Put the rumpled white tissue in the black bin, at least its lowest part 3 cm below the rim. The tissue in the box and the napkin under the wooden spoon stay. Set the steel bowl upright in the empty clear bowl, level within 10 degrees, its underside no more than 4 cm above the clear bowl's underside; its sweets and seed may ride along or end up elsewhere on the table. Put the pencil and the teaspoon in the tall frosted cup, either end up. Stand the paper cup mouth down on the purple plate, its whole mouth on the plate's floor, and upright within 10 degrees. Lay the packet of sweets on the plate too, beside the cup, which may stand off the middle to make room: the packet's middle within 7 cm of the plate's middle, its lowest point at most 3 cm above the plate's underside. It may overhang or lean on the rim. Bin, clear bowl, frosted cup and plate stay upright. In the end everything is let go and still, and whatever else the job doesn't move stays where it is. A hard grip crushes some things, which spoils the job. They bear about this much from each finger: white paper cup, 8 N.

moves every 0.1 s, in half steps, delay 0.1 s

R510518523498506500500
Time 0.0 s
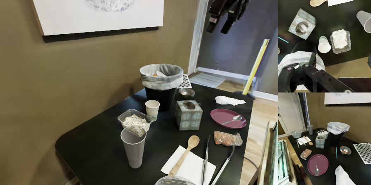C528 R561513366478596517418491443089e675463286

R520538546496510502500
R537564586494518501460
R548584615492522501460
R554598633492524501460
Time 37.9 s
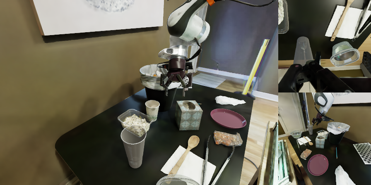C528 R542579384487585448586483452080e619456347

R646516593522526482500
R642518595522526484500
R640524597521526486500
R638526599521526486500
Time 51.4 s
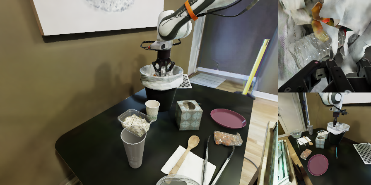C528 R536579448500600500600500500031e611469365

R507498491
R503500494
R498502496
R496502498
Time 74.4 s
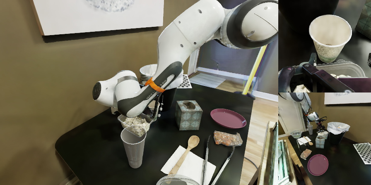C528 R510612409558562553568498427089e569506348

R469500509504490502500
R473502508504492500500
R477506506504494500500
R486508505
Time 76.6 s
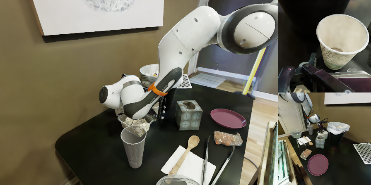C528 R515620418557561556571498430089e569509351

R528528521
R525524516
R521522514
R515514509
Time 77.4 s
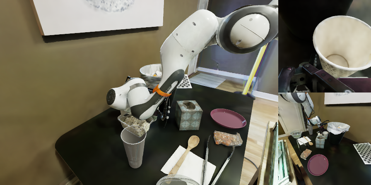C528 R519624422556561556571498430089e570509353

R504504500
R504502500502500504494
R504500500502500502494
R502496500
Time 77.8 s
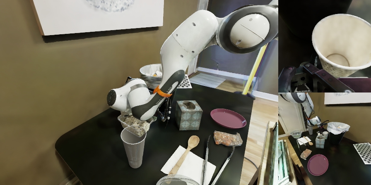C528 R519625422556561556571499430085e570509353

R502494500
R500494498
R500494498
R500496498
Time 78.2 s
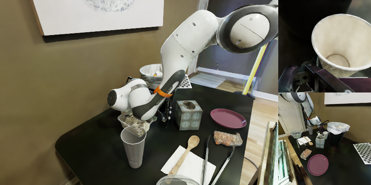C528 R519625422556561557571500430082e570509353

hold
hold
hold
R502484500
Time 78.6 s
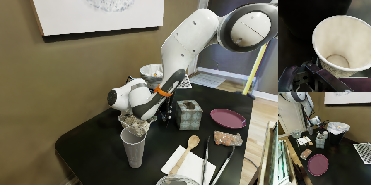C528 R519624422555561557571500430082e571507353

R504466504
R505446507
R509432507
R513430507
R516432505
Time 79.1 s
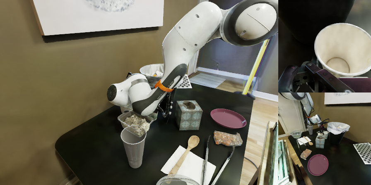C528 R519618423555561557571502430082e572503353

R516452501
R514472499496500496500
R512488497497500494500
R508496497497500494500
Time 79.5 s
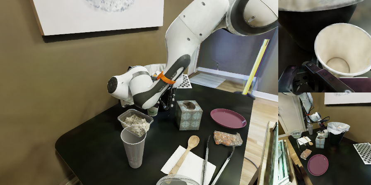C528 R520611424554562557571503430082e574498352

R506498497497500494500
R504498498496500496500
R504496498
hold
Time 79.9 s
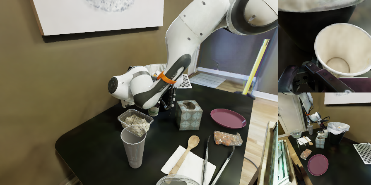C528 R521611424554561557572501430082e574497352

hold
hold
hold
R496500498
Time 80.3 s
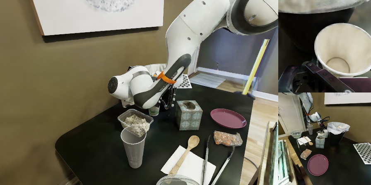C528 R521611424555561557572500430082e574497352

R496502498
hold
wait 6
R496476480503506506500
R492450457509514515500
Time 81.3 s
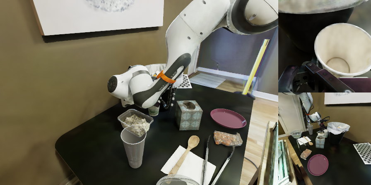C528 R521610423555562556571500430082e575496352

R516422435519530532500
R541400421530544547500
R584396417535554555500
R616400418537560560500
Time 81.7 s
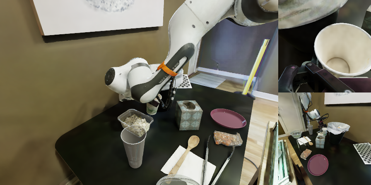C528 R520602416554565553558516420082e578489350

R639412426535562563500
R656424436532564565500
R671438451528566565500
R678448462526566565500
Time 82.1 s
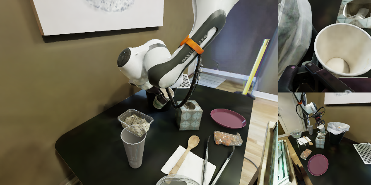C528 R534589407551572548522543412082e593470344

R680464480523568562500
R677476494521570562500
R670492513519572562500
R660504528517574562500
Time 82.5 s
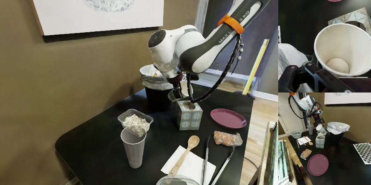C528 R561583408544581540472554421082e614455338

R647518543513574559500
R636528552509576557500
R621538561505576553500
R608544568504578551500
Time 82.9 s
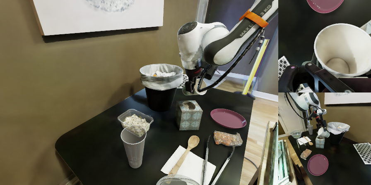C528 R582585419534589529432545442082e627451338

R598550575500578548500
R589556582498578546500
R584564590494578542500
R580570597493578537500
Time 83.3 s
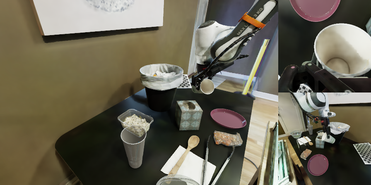C528 R596591429523596517408527472082e630452342

R575572609489576533500
R574576615487576531500
R572582619484574527500
R570590619480574524500
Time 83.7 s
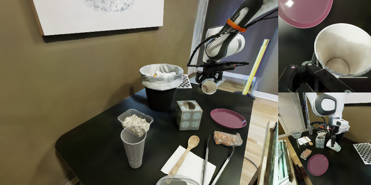C528 R608599443508600504401508511082e627457355

R555602599474572522500
R541612584470570521500
R509604539475552514500
R484592503481536508500
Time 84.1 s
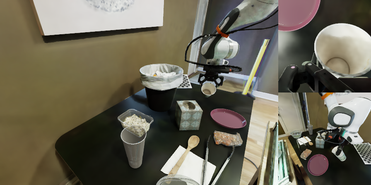C528 R617612456494599490411499546082e627468372

R463574469477520510500
R452556448471512515500
R459548446466508521500
R470550451464506523500
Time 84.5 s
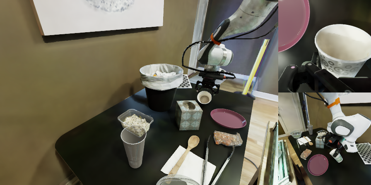C528 R611623451486596478416500555083e626476380

R481556462464504523500
R487564469466502521500
R495552486477502514500
R500536496487502507500
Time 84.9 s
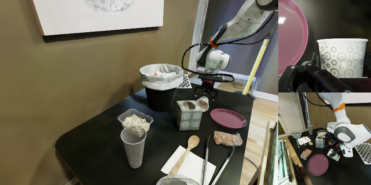C528 R606629443474589462417500556083e629483386

R504520502494502501500
R504508502
R506502501
R508502499
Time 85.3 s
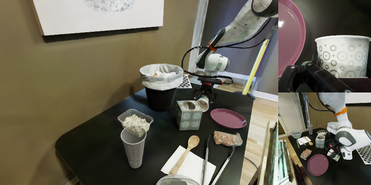C528 R605633443472586458417500556083e630487389

R510504499
R510504499
R508504499
R506504499
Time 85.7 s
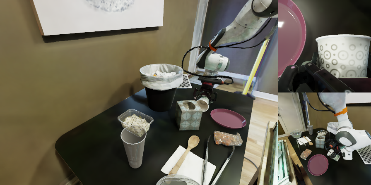C528 R606633443472586458417500556083e630487389

hold
hold
hold
R500500502500500500506
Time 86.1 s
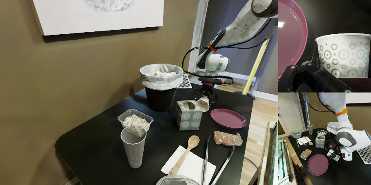C528 R606633443472586458418501557083e630487389

R500500500500500500506
hold
hold
hold
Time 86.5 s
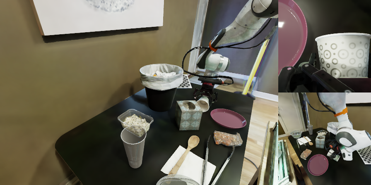C528 R606633443472586458418501557089e630488389

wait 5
R512484519493500505500
R525468536485500511500
R542458564481500514500
R557460583478500516500
R566470594480498516500
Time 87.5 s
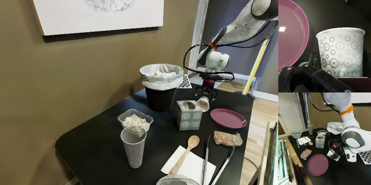C528 R609627447468581452418501557089e633491391

R568482598483498515500
R560496592485496511500
R553504585487496509500
R542508572491496505500
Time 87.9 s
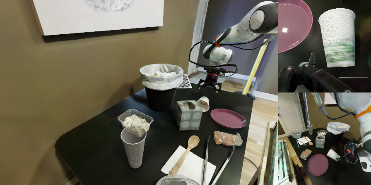C528 R618621459461574445419500558089e640503397

R533510563494496503500
R522510544496498502480
R513510531498498500480
R508508521500498498485
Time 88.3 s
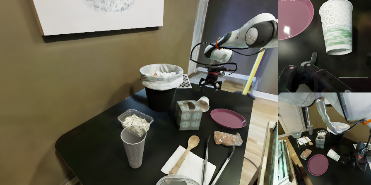C528 R623621466459570441418500557080e644516401

R507506515500500498495
R505502512
R507500509
R505500507
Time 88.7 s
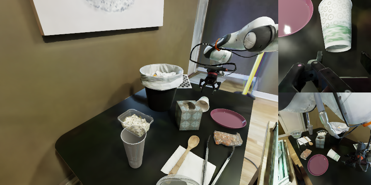C528 R623622467460570441417501556069e645520402

R504500504
hold
hold
hold
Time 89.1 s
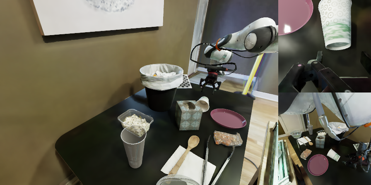C528 R624622468460570441418501557069e645521402

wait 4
R489510487500496500500
R478520476
R469528461500492500500
R464534453502492500500
R468528451504492498500
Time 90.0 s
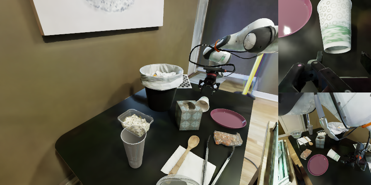C528 R620625466460569440417501556069e644521402

R472518449504494500500
R480508450
R482504450
R486502453
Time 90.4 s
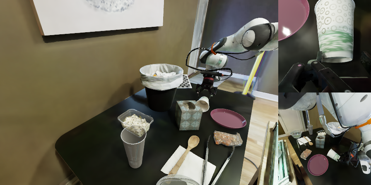C528 R615630460462569439416502554069e641518401

R486502457
R491498465
R496494476
R499492484
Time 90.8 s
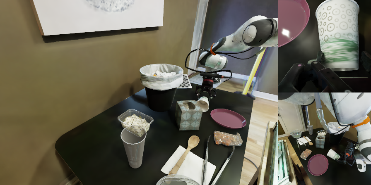C528 R613631456463569438415502553069e640514401

R501490488506500501500
R501492490506500501500
R501494490
R501494486
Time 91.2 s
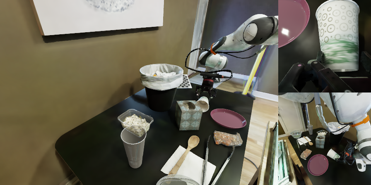C528 R613631456463570439415501553069e640512400

R500498482
R500504480
R501510484
R501510492
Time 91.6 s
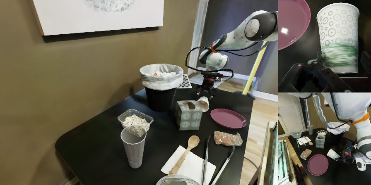C528 R613629455463571440415500553069e639509399

R500506498
hold
R499500506
R499500506
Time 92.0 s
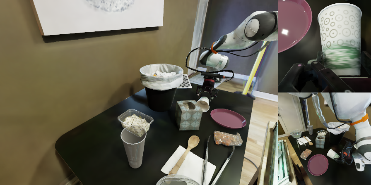C528 R613630454463571440415501553069e639509399

R499500506
R499500506
R499500506
R499500506
R500502504
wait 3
R498506496
R495508491
R493510489
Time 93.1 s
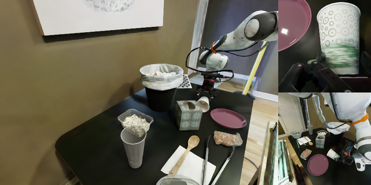C528 R613630454463571440415500553069e639509399

R491510487
R493508489
R495506491
R499504494
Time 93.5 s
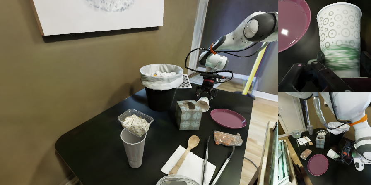C528 R612631453463570439415501553069e639509399

R499504494
R499504494
R500502496
R500498496
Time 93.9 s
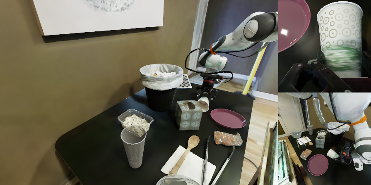C528 R612632453463570440415501553069e638509399

R500496498
R500494498
R498494498
R498494498
R498494500
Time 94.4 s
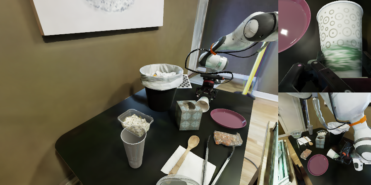C528 R612632453463571440416501553069e638509399

R498496500
hold
hold
hold
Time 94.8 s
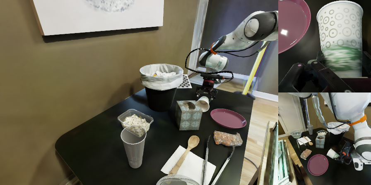C528 R612632452463571440416501553069e638508399

hold
hold
hold
R500502498
R498502496
R498502496
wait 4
R498500498
R496502496
R496502496
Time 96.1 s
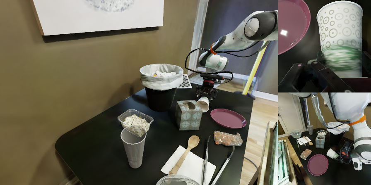C528 R612632452463571440415501553069e638508399

R498502496
hold
hold
hold
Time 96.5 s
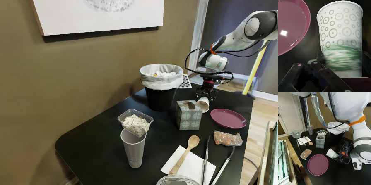C528 R611632451462570440415501553069e638508399

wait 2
R498502498
R496504496
R496504496
R498504498
R498502498
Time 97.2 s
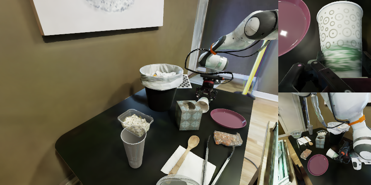C528 R611632451463571440415501553069e638507399

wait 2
R498504496
R497504494
R498504496
R498504496
R500504498
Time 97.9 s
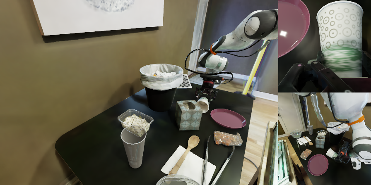C528 R611632450462571440416501553069e638507399

hold
hold
hold
R498504498
R498504496
R498504496
R498502498
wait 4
R500502498
R498502498
hold
hold
hold
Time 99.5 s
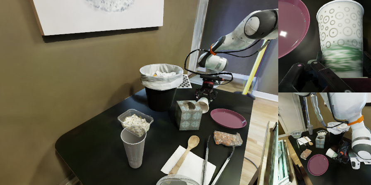C528 R610633450463571440415501553069e638507399

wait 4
R502476500
R502454500
R504422496494512477500
R509396493486524453500
R525388470481538422500
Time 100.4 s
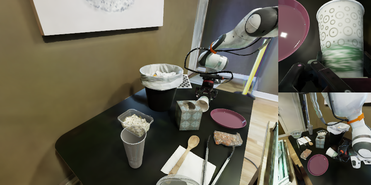C528 R610629450464572441417504556069e636503397

R539388449479546400500
R555408425482552388500
R564424409486556384500
R575442402494560383500
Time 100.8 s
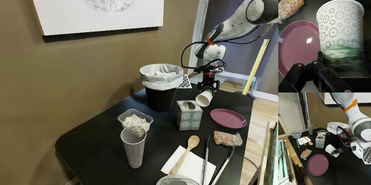C528 R615616445485578440444544570069e627490390

R579452405500562384500
R581458407510562382500
R580458413516560383500
R580460417526558384500
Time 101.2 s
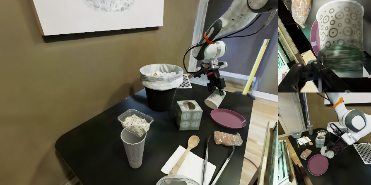C528 R625609431514578439501562579069e617480380

R578460419532556384500
R568480430536550393500
R561500441539546399500
R545520466536536417500
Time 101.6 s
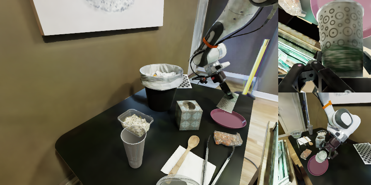C528 R636606418540570441552535577069e608476371

R533532489532528429500
R523524508522516452500
R518514520513506469500
R516502526508500483500
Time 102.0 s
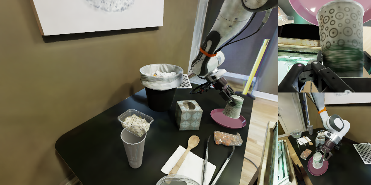C528 R639610411552564443570507571069e601478369

R511494529505500488500
R509490531505498490500
R505490531505498492500
R502492524503498494500
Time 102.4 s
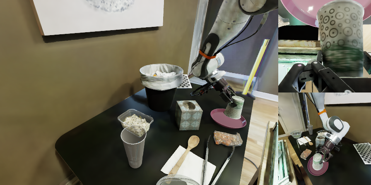C528 R641610413554563444571502571069e600480369

R501496516
R501498508
hold
hold
